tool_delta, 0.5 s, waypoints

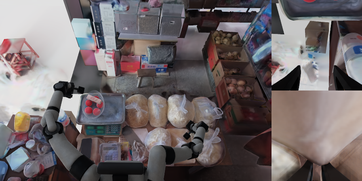R 475 1328 545, -3 94 33, -75 -24 62, 11. L -456 1014 666, -14 98 14, -2 14 -99, 46. Camera 1345, 1 82 57, 100 -2 0

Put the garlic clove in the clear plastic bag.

R503524347500501501496 L500500500500500500502
